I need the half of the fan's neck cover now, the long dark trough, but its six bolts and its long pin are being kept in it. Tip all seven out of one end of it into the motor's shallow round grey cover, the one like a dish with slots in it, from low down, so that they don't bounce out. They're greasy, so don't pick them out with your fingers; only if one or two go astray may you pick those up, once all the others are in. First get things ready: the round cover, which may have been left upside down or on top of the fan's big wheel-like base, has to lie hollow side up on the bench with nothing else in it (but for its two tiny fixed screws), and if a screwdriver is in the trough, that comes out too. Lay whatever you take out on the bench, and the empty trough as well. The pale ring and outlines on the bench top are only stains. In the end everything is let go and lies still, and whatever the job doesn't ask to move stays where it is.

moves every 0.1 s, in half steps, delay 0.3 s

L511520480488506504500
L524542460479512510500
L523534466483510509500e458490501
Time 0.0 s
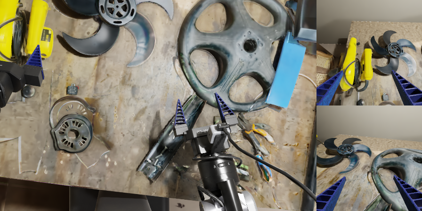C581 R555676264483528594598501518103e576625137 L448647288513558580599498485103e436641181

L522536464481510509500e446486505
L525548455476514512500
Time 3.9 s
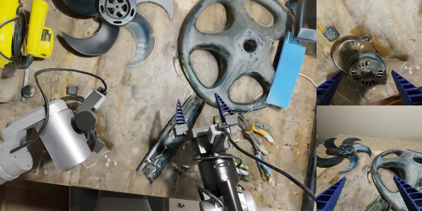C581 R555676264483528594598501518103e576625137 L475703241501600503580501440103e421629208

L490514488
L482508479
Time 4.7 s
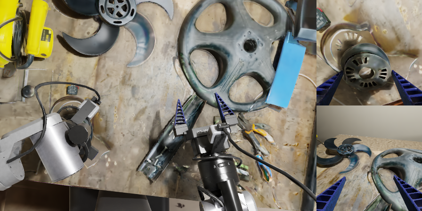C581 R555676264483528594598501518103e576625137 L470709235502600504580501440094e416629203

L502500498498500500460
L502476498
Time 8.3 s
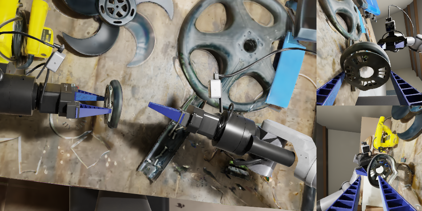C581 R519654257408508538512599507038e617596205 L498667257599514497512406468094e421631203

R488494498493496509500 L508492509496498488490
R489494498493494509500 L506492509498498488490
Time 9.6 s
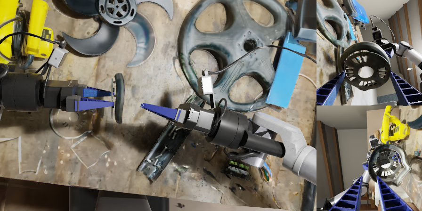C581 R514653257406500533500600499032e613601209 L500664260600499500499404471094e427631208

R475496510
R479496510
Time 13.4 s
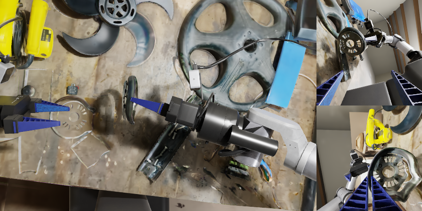C581 R510661260411529535529596495008e614594212 L470658248600499500499405470102e409627196

R506528513496504462493
R506530511496504462493
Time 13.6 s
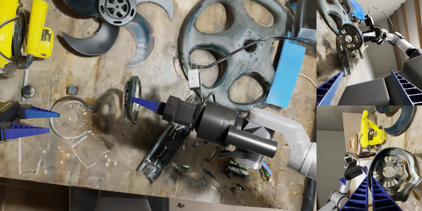C581 R510663261414537536537593493008e615592212 L468657246600499500499404471102e407626194

R508530509496504462493 Le487488504
R505530507496504462493 Le485486505
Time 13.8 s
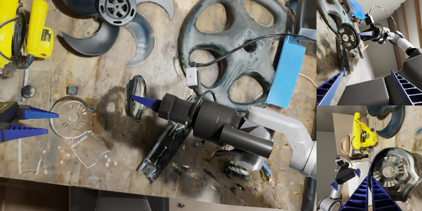C581 R511666263421549537549587491008e614589214 L468657246600499500499404470102e407626194

R503530508496504462493 L499506496
R505532507494504463493
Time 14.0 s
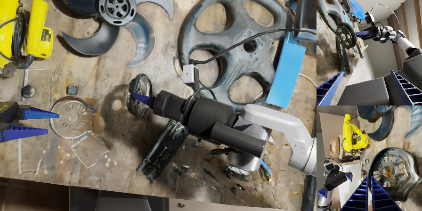C581 R512669264429560537561579488008e613588217 L467657246600498501498405470102e406625194

R506532509494504463493
R506532511496504462493
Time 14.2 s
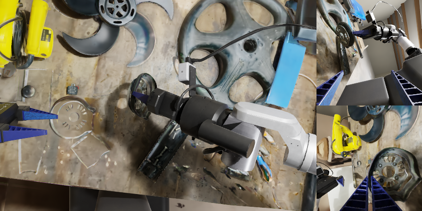C581 R512671265437568537568572487008e611587220 L467657245600499500499404471102e405625194

R508530513496504462493
R510532512495504460493
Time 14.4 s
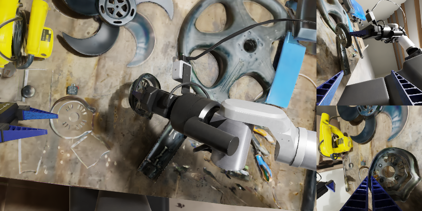C581 R513676265450578536579559483008e605587226 L467657245600499500499404471102e405625194

R511532514495504460493 Le491490506
R511532514496506462493 Le489490506
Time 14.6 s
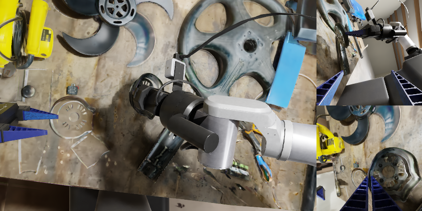C581 R513679266461585535586547481008e599588231 L467657245600499500499404471102e405625194

R511528516498506464493
R510524512497504470493
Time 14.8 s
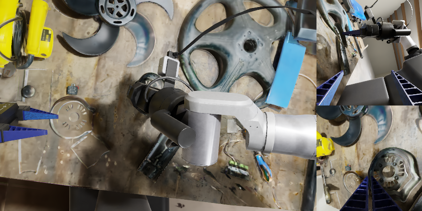C581 R514682267474591534592534479008e592589236 L467657246600499500499404470102e404624194

R508520511498504476493
R510512509499502484493
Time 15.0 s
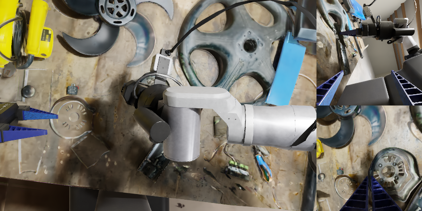C581 R514685268487593533595522477008e584590239 L467657246600499500499404471102e404623195

R507510507498502488493
R512512508500502486493
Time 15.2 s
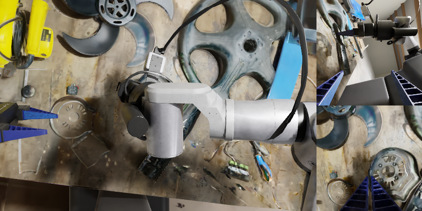C581 R515687269495595532596514475008e578591241 L467657245600499500499404471102e404623195

R507514507499502484493
R509514505497502482493
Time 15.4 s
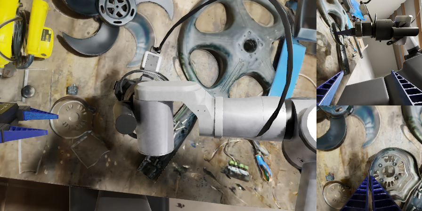C581 R515688270498595531596510475008e575591242 L467657245600499500499404471102e404623195

R509512507499502484493
R507508507500502488493
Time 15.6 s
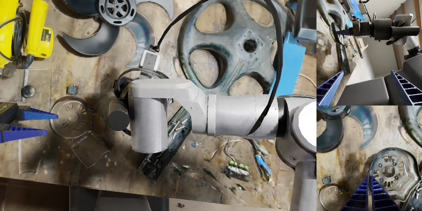C581 R515689270503595531597505474008e571592243 L467657245600499500499404471102e404623195

R507504505
R507502505 Le495492505
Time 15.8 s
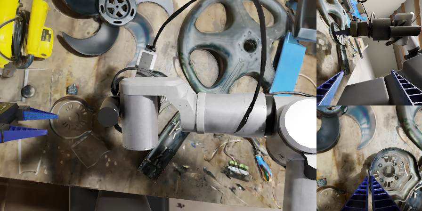C581 R515690270508595530597501474008e569593243 L467657245600499500499404471102e404623195

R507500503 Le495492505
R506500501
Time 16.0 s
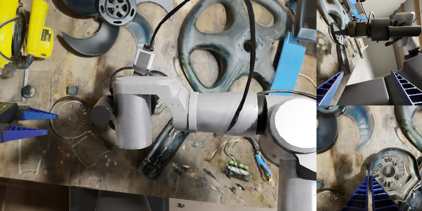C581 R515691270511595530596497474008e566593243 L467657245600499500499404471102e403623195

R506500501
R504500501
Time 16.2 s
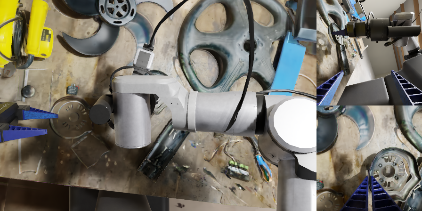C581 R515691271511595530596497473008e566593243 L467657246600499500499404471102e403623195

hold
hold
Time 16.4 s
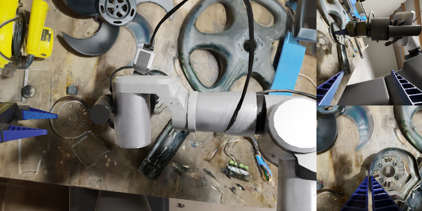C581 R516691271511595530596497473008e566593243 L467657246600499500499404471102e403622195

hold
hold
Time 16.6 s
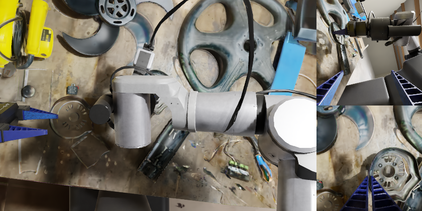C581 R516691271511595530596497473008e566593243 L467657245600499500499404471102e403622195

R500528500
R500550500498500498493
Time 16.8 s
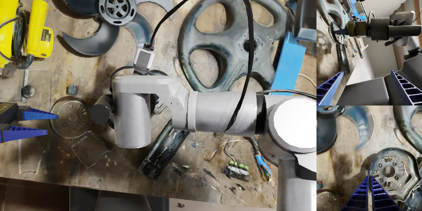C581 R516691271511595530596497473008e566593243 L467657245600499500499404471102e403622195

R497556494
R498536500
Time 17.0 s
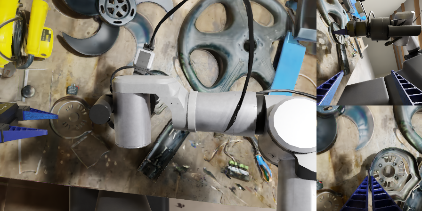C581 R516691271512595530596497473008e566594243 L467657245600499500499404471102e403622195

R498530498
R498528498
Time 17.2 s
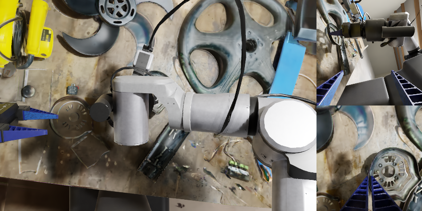C581 R516697271512595529596496474008e564597242 L467657245600499500499404471102e403622195

R497526496
R498520498
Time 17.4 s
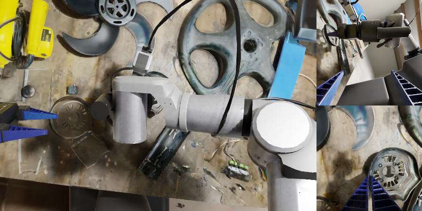C581 R516701271513595529596495473008e563600241 L467657246600499500499404471102e403622195

R496516499
R496516499
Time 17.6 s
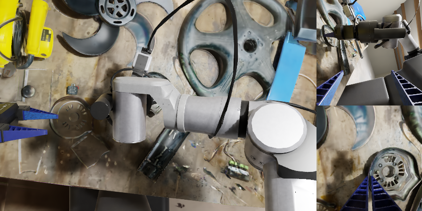C581 R516703271513595529596495473008e562601241 L467657246600499500499404471102e403622195

R496516499
R498516498
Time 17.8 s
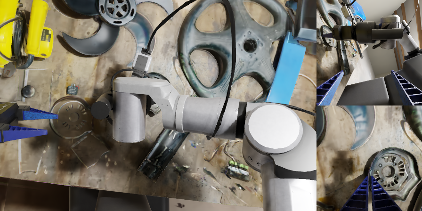C581 R516704271513595529596495473008e562602240 L467657246600499500499404471102e403622195

R498512498
R498506498498500500520
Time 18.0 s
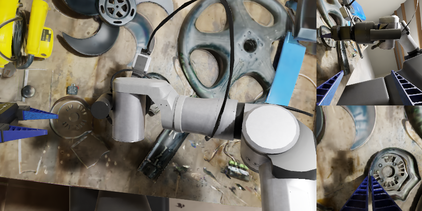C581 R516706271513595529596495473008e561603240 L467657246600499500499404471102e403622195

R496502499498500500520
R496502499500500500516
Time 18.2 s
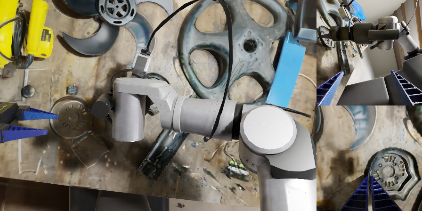C581 R517707271513595529596495473008e561604240 L467657246600499500499404471102e403622195

R494500499
R496500499
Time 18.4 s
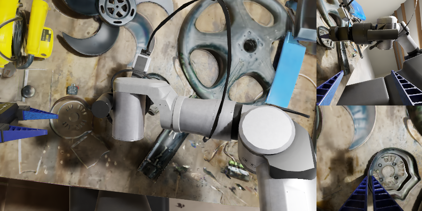C581 R517708271513595529596495473025e561604239 L467657246600499500499404471102e403622195

hold
hold
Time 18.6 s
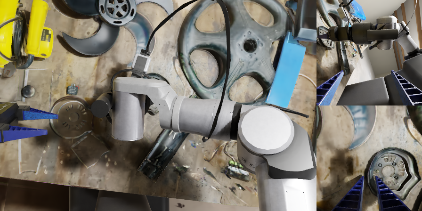C581 R516708271513595529596495474026e561604239 L467657246600499500499404471102e403622195

hold
hold
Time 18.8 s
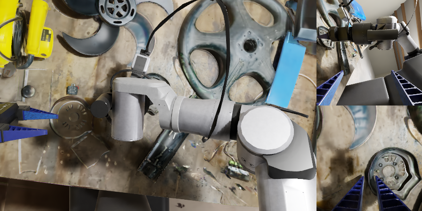C581 R516708271513595529596495473026e561604240 L467657246600499500499404471102e403622195

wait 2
R504458489
R509418478
R518432463501508504519
R528468447503514504519
R538486437502516502511
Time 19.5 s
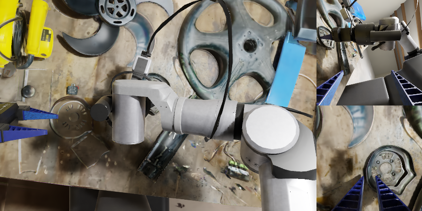C581 R518700268514595529596494473026e564601240 L467657246600499500499404471102e403622195

R522492460500508500500
R526496459500508500517
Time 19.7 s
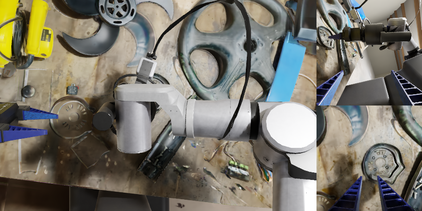C581 R520697263514595529594496467044e569599241 L467657246600499500499404471102e403622195

R536494449502512502517
R544496434500514502510
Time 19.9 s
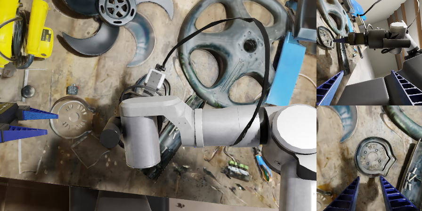C581 R522696259515595529593497464045e572600240 L467657246600499500499404471102e403622195

R525498457500508500500
R526498459500508500516
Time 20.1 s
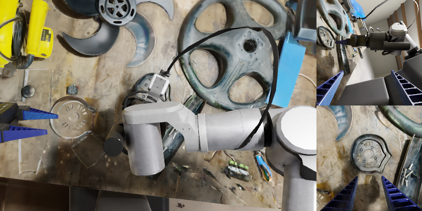C581 R525695256515594529592497460056e574600239 L467657246600499500499404471102e403622195

R534494450502512502516
R540496439500512500510
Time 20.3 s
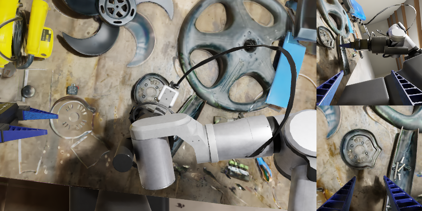C581 R529695250516594529590498456061e578601237 L467657246600499500499404471102e403622195

R527498457498508500500
R523498466500508500516
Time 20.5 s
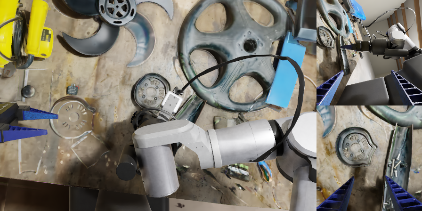C581 R531694246517594529588499452072e580602236 L467657246600499500499404471102e403622195

R523496470502508500516
R521498468500506500510
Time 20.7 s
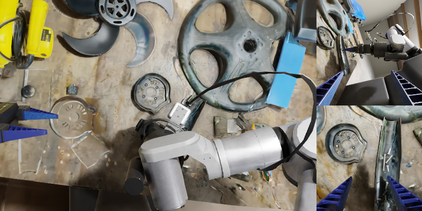C581 R535694240518594528586499448077e584604234 L467657246600499500499404471102e403622195

R518498475e510492500
R515498479500504500500e505490503
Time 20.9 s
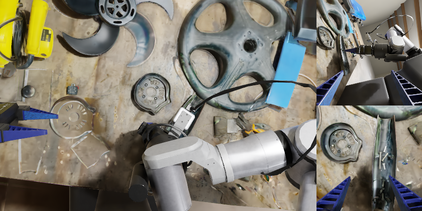C581 R537693237519594528584500446091e586605232 L467657246600499500499404471102e403622195

R512498486
R512498488500504500500
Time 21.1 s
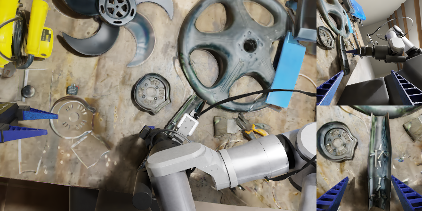C581 R538693235519594528583500444092e587605232 L467657246600499500499404471102e403622195

R512498488
R512498486
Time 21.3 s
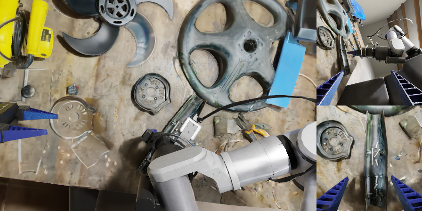C581 R539693233519594528582500443093e587604232 L467657246600499500499404471102e403622195

R512500486500502500500
R509500490e497490507
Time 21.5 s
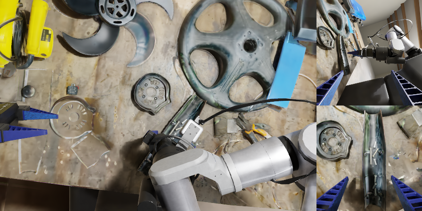C581 R540693231519594528581500442093e588604232 L467657246600499500499404471102e403622195

R506500497e493490509
hold
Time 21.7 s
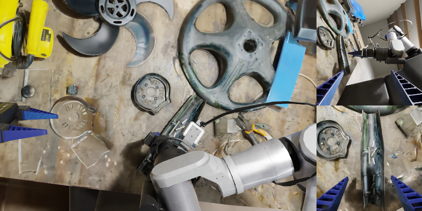C581 R541693230519594528581501442093e588604231 L467657246600499500499404471102e403622195

hold
hold
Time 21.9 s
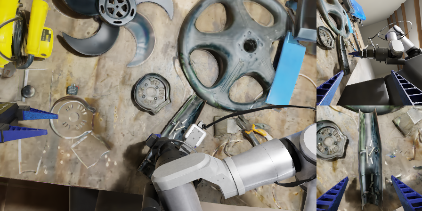C581 R542693230520594528581500441093e588603232 L467657246600499500499404471102e403622195

R507528507
R515556516
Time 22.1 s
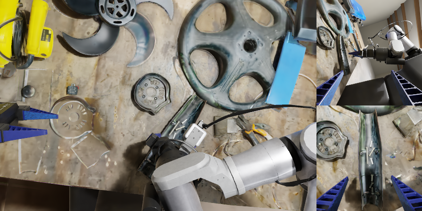C581 R542693230520594528581500441093e588603232 L467657246600499500499404471102e403622195

R518544513
R518540511
R515550516e510528476
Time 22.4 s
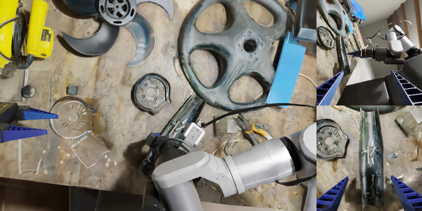C581 R542698231519594528581501442093e589604231 L467657246600499500499404471102e403622195

R519550515e510530474
R512540512
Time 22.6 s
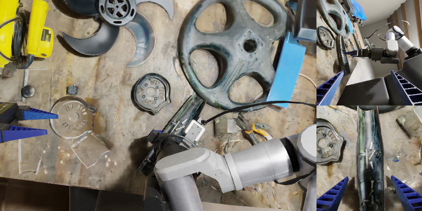C581 R544700232519594528581501441093e589605230 L467657246600499500499404471102e403622195

R506522509502502500460
R503508504500502500460
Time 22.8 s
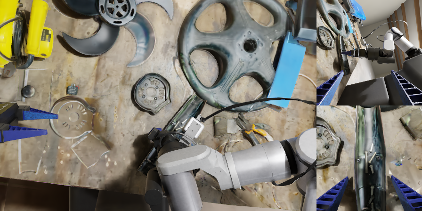C581 R546707233520594527581500442093e590608228 L467657246600499500499404471102e403622195

R500502498500502500460
R500500500500500500460
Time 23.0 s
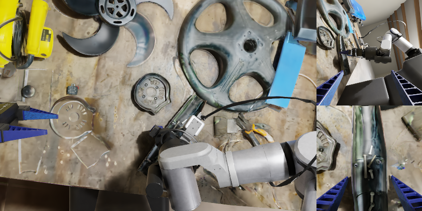C581 R546709235520594528581501441080e590609227 L467657246600499500499404471102e403622195

R500500500500500500460
R502502500500500500460
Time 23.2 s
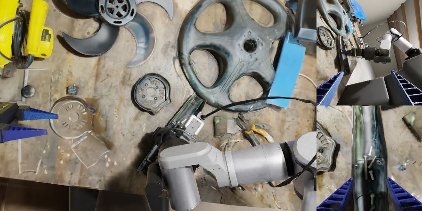C581 R546709235520594528581501441068e590609227 L467657246600499500499404471102e403622195

R499478496
R495454493
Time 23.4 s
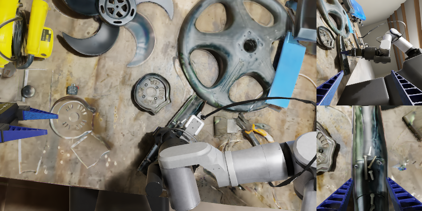C581 R546709235520594528581501441068e590609227 L467657246600499500499404471102e403622195

R491440495
R491438497
